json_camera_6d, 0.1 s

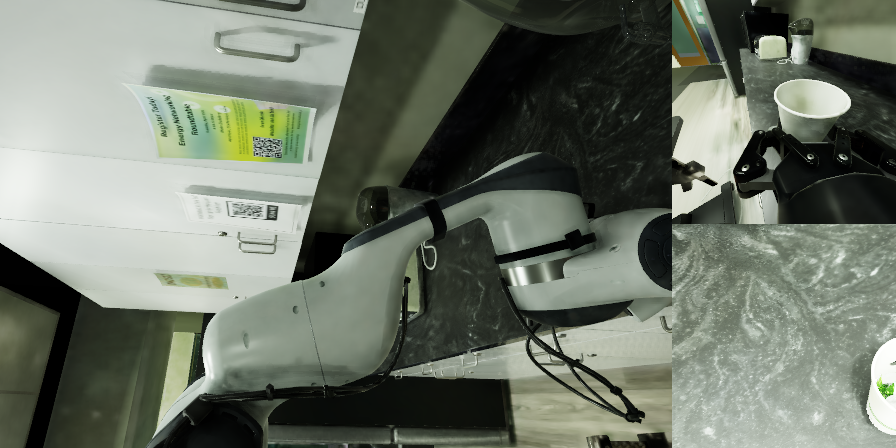R 367 45 710, 20 6 98, 8 -100 4, 74. Camera 549, -99 -8 -14
{"arm": {"position": [0.367, 0.045, 0.710], "rotation": [-0.976, -0.072, 0.207, 0.083, -0.996, 0.045], "gripper": 0.074}}

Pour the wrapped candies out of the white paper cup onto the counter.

{"arm": {"position": [0.366, 0.044, 0.712], "rotation": [-0.976, -0.071, 0.205, 0.082, -0.996, 0.044], "gripper": 0.074}}
